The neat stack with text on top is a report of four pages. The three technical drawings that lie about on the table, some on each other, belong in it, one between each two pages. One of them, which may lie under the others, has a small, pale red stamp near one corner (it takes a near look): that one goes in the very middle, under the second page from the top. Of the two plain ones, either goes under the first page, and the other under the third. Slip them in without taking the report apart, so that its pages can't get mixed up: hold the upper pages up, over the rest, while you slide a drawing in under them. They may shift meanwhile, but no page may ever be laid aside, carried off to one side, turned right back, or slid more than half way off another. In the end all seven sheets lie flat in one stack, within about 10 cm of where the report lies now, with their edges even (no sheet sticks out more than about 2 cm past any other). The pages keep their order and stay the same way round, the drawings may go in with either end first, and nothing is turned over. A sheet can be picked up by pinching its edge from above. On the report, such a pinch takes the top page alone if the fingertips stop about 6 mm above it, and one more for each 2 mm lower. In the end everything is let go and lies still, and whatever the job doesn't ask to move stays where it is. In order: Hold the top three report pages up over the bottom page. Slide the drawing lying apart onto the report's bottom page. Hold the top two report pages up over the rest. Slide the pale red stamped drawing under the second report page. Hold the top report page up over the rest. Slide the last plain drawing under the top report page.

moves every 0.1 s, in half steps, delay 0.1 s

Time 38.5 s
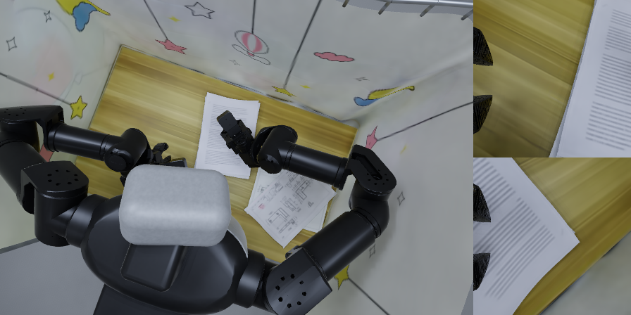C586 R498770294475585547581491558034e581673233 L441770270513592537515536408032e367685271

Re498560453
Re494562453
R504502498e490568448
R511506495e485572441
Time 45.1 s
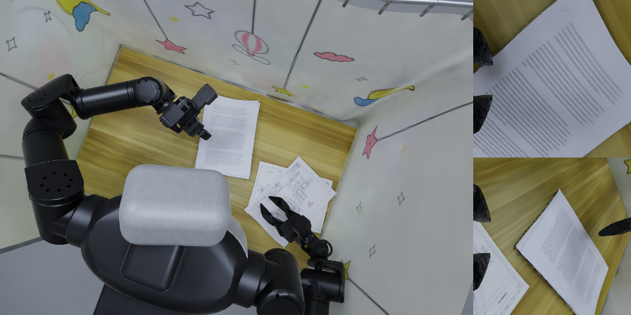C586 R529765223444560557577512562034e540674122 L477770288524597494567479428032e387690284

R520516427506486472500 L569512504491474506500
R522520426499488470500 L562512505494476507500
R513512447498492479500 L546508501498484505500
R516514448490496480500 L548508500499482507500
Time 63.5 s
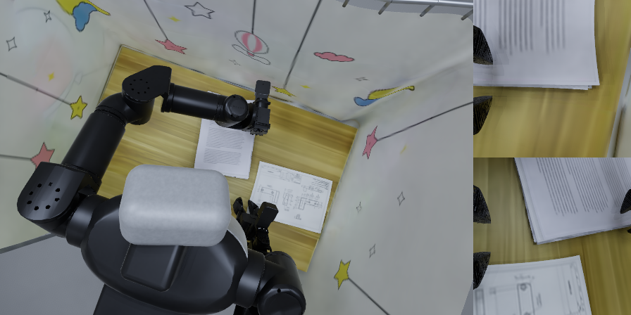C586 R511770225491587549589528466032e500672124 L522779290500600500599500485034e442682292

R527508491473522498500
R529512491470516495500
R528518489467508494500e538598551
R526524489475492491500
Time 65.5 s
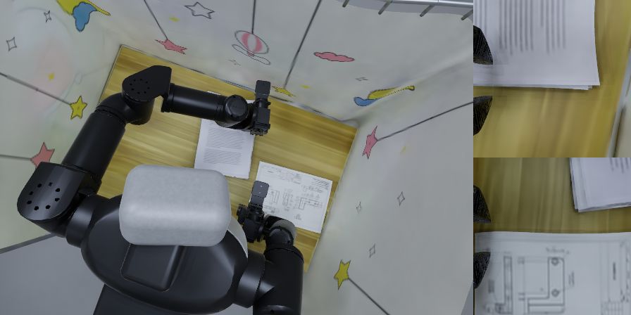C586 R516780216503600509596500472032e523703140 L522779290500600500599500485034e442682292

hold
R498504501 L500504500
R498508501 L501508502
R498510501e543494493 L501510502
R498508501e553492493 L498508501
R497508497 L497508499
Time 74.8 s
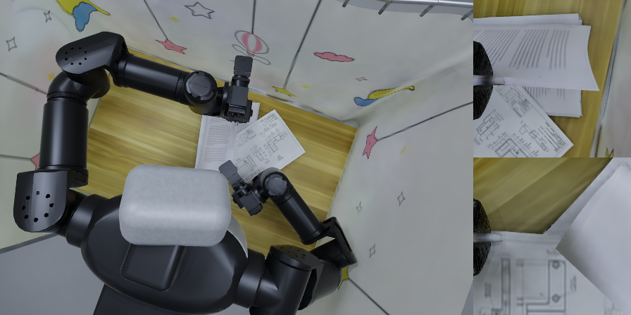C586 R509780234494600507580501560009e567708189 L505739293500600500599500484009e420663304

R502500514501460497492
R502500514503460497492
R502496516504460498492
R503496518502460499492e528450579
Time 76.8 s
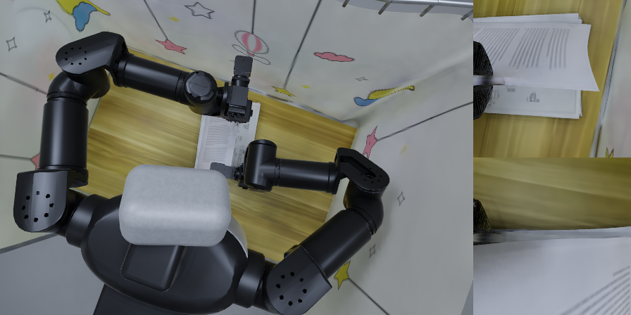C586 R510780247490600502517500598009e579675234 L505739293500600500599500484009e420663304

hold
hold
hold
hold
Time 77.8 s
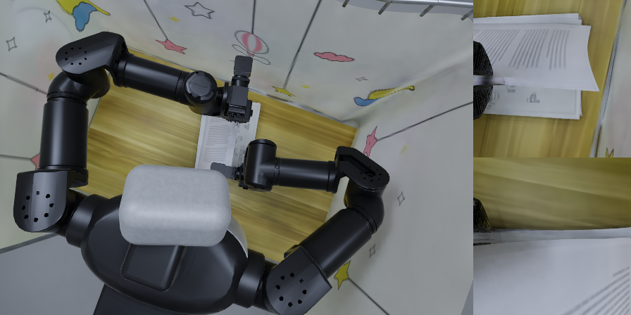C586 R510780247491600501517500599016e579674235 L505739293500600500599500484009e420663304

R498500501500500500507
hold
hold
hold
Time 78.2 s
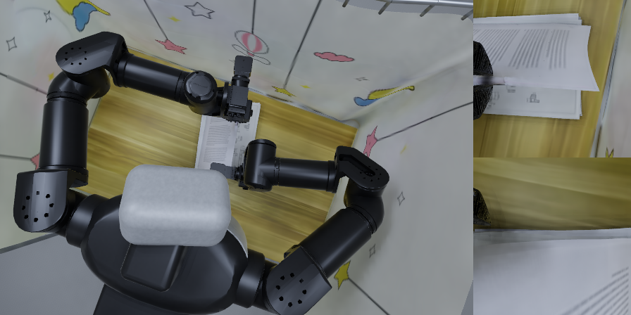C586 R510780247491600502516500599027e579674235 L505739293500600500599500484009e420663304

hold
R510494498
R520490496499500498500
R535480495500500496500
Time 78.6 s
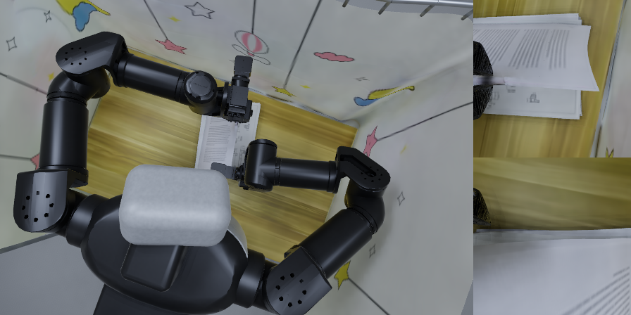C586 R511780247491600501517500599027e580673235 L505739293500600500599500484009e420663304

R545474493500500494500
R548470496500500494500e520452496 L509508496e513486501
R548470500500500494500e519448499 L521518494e524490501
R546472512499498492500 L533536491
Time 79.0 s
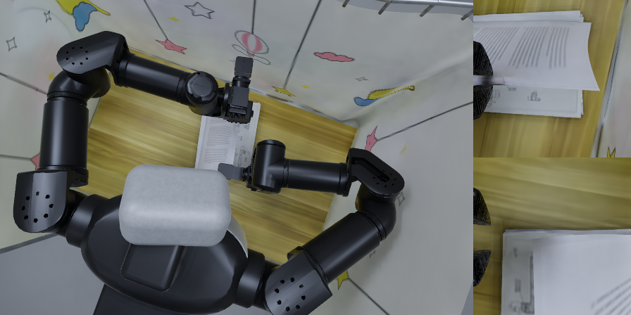C586 R519775246495600501517500599027e584667233 L506740292500600500599500484009e422662303

R540476514499500492500 L540550488
R529482514 L533544485
R525484514498500496500 L527548487
R526484517498498496500e501462508 L532558489
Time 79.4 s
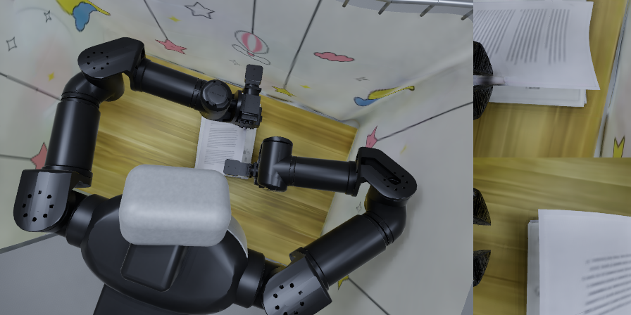C586 R526770248499600500517500599027e585660233 L513748290500600500599500484009e430665302

R527484524500500496500e500460511 L531564485
R526488517501500493500 L526566489
R518490512 L519570494e525548477
R514492507 L516570496e522550474
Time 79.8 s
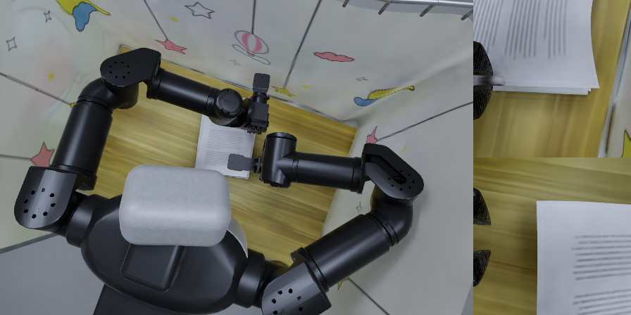C586 R531767252502600500516500599027e586654234 L519760288501600501599499484009e437671298

R509496507 L510570492
R504498500e495486509 L507570497
R501500497e494486511 L499560498
L497538499
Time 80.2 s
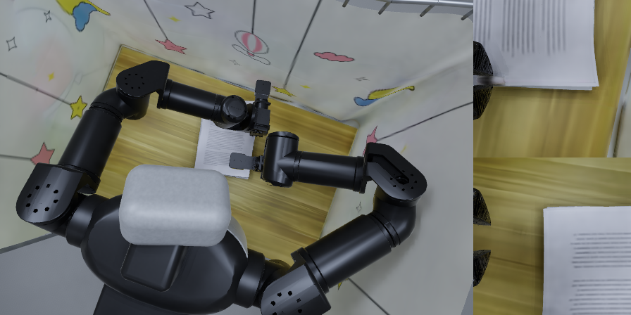C586 R532767253502600500516500599027e586652235 L521776288500600500599500484009e441679294

L498522501
L498510501500500500527e497514493
L499504498500500500527e496512495
L501500497498498501523
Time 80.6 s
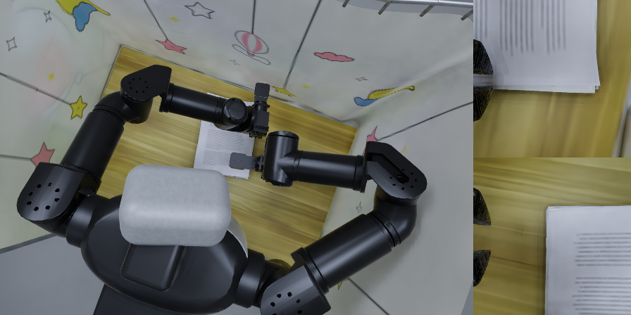C586 R532767253503600500516500599027e585651235 L521779287500600500599500484019e441682292

L499498503500498500510
hold
hold
hold
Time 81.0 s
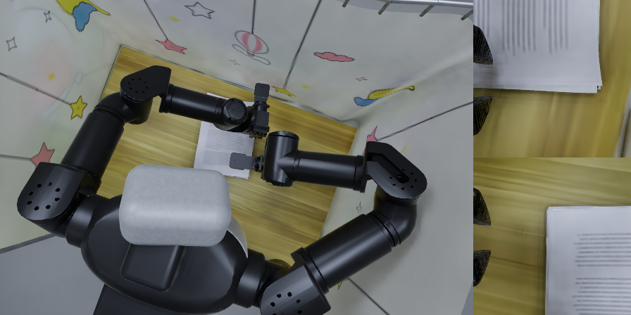C586 R532767253503600500516500599027e585651235 L521778287500600500599500485035e441682292

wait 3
L500486500
L500470500
L496450502
L491444504
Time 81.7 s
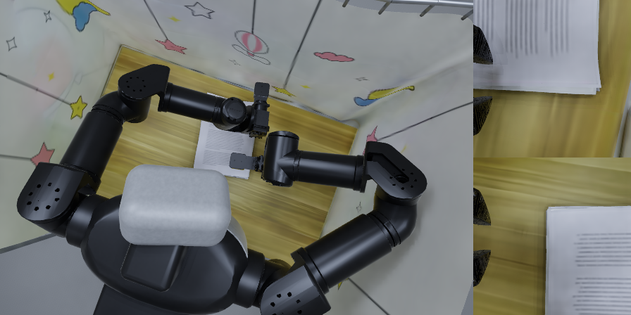C586 R532767253503600500516500599027e585650235 L520775287500600500599500485035e440681293

Re495492509 L489448505
Re493492509 L490458502
L490468502
L490476502
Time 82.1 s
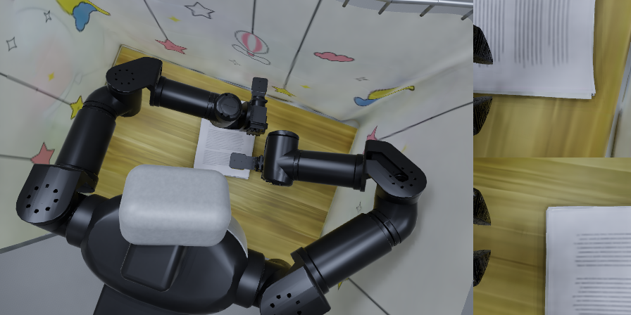C586 R532767253503600500516500599027e585649236 L518766288500600500599500485035e436678296

L490480502
L492484501
L494486500
L496488500e499480509
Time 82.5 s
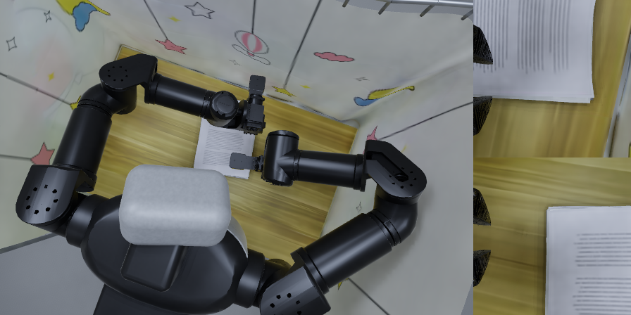C586 R532767253503600500516500599027e585649236 L516762288500600500599500485035e433676298

L496488502e499478509
L495490504
L494492500
L496494500
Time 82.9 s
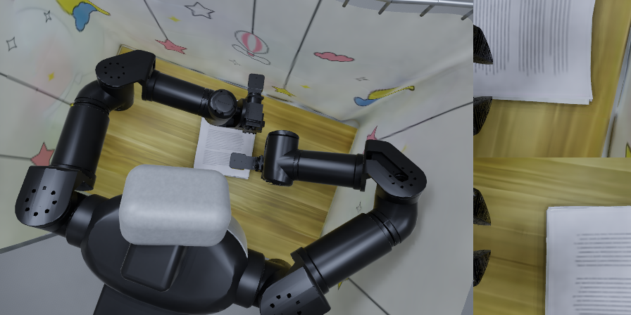C586 R532767253503600500516500599027e585649236 L515760288500600500599500485035e433673299

L498496501
hold
hold
hold
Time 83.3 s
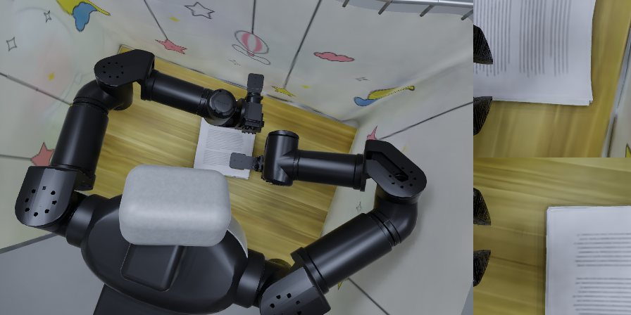C586 R532767253503600500516500599027e585649236 L515760288500600500599500485035e432673299

hold
hold
hold
hold
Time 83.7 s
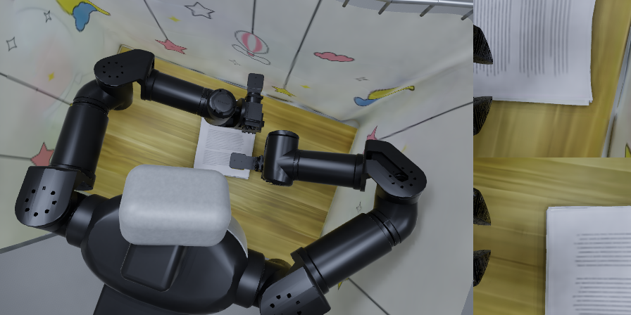C586 R532767253503600500516500599027e585649236 L515760288500600500599500485035e432673299

hold
hold
hold
hold
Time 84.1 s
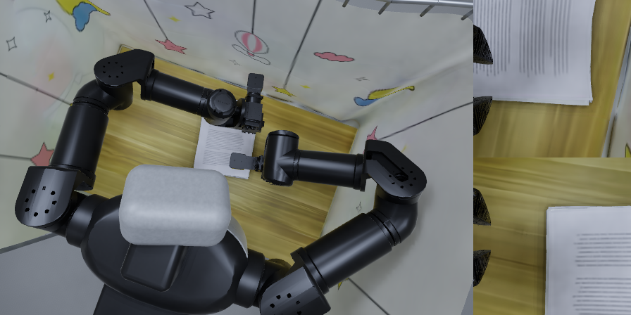C586 R532767253503600500516500599027e585649236 L515760288500600500599500485035e432673299

hold
hold
hold
hold
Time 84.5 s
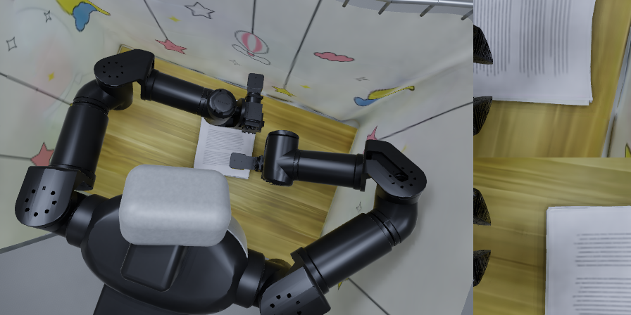C586 R532767253503600500516500599027e585649236 L515760288500600500599500485035e432673299

done
